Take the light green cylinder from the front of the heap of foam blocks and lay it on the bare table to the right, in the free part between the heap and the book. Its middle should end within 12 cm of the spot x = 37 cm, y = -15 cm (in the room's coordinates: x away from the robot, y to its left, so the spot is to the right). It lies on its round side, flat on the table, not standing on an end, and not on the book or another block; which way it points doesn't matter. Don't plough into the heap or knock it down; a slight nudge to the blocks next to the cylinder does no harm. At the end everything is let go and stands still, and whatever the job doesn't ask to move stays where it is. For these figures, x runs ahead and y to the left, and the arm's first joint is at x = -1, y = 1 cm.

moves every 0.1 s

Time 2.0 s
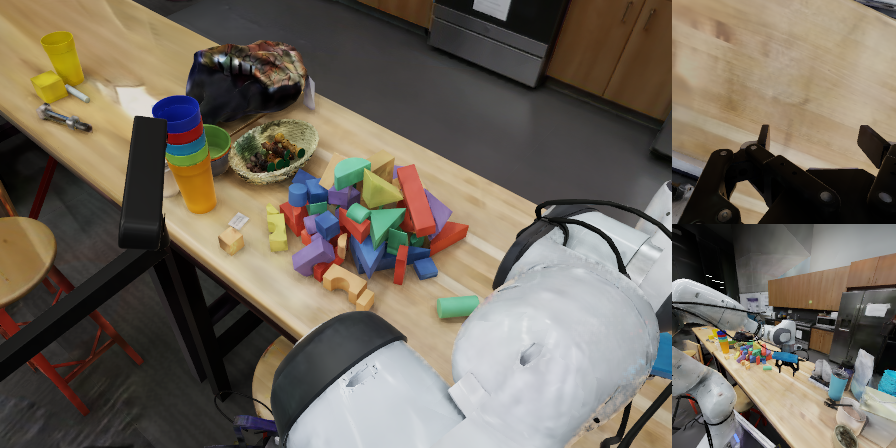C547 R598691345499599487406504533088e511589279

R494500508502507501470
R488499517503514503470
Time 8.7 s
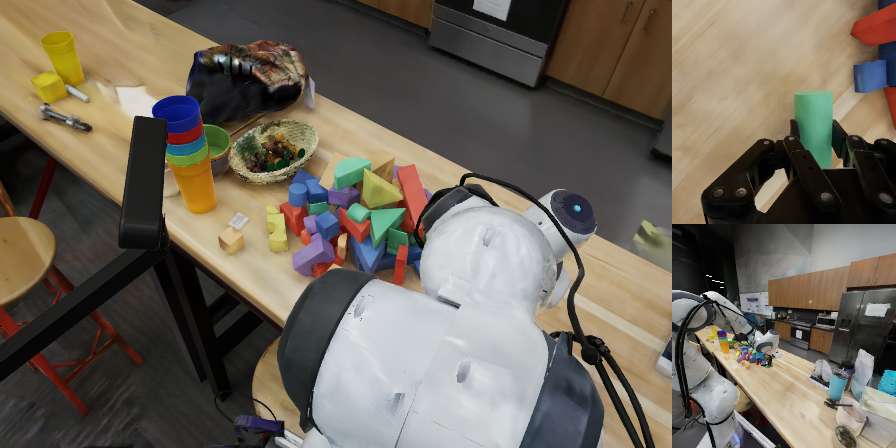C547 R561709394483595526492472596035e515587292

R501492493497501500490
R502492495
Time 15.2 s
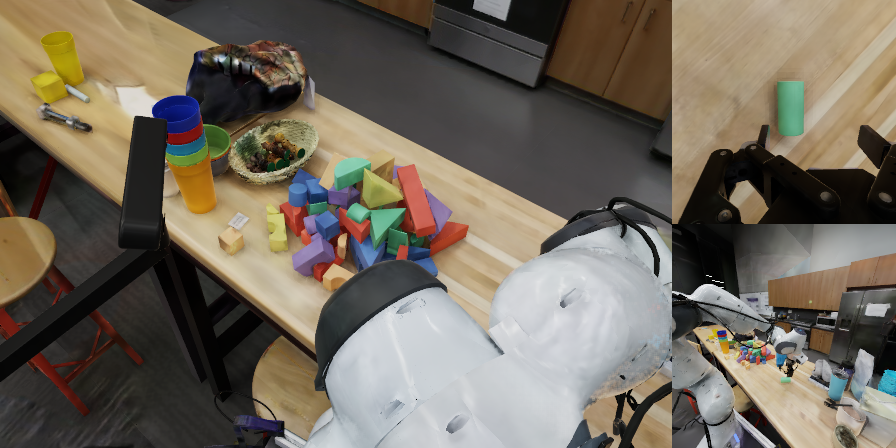C547 R599698363483596524493474596088e517587288

hold
hold
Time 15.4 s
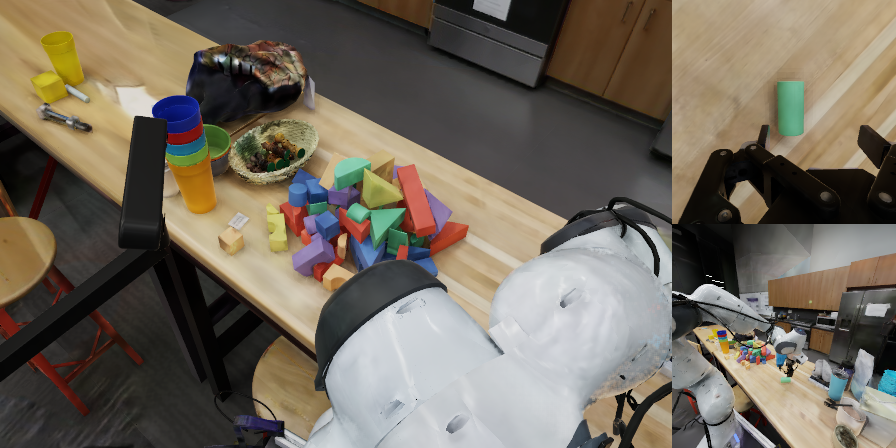C547 R599698363483596524493474596088e517587288

hold
hold
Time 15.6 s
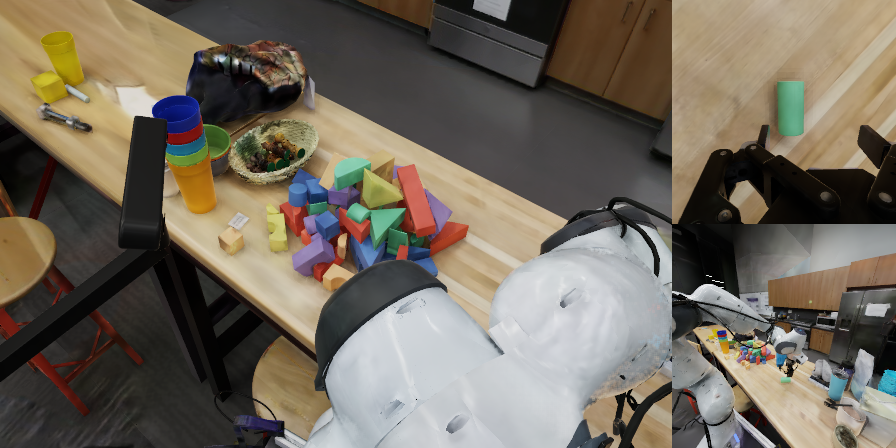C547 R599698363483596524493474596088e517587288

hold
hold
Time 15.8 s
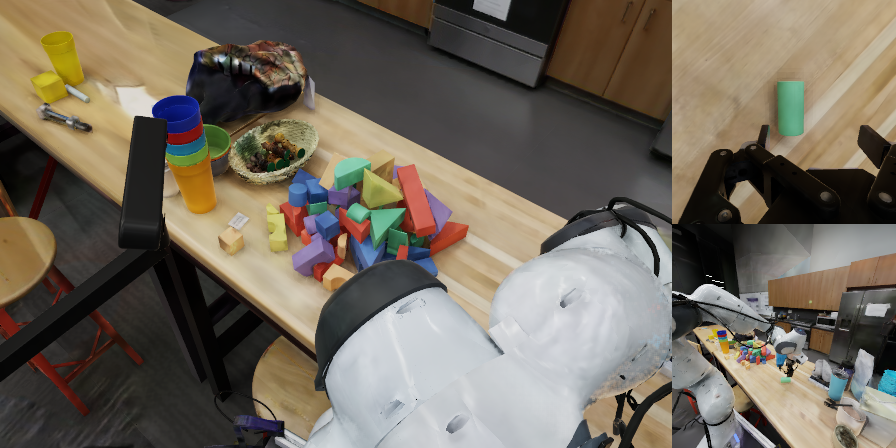C547 R599698363483596524493474596088e517587288

hold
hold
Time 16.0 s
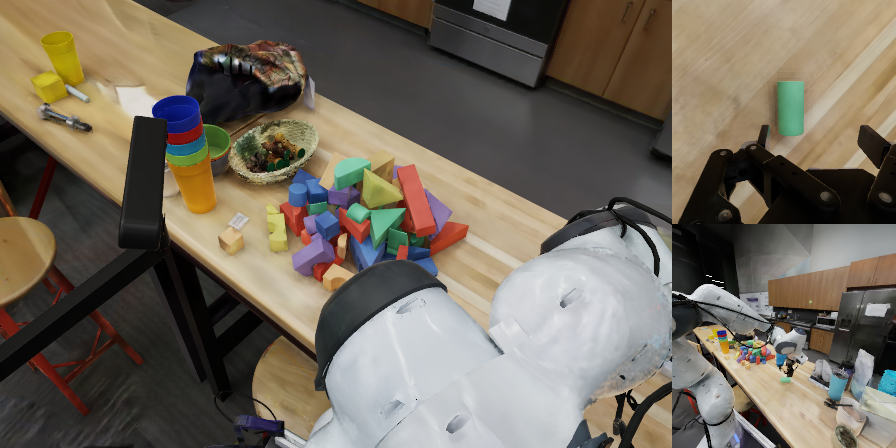C547 R599698363483596524493474596088e517587288

done
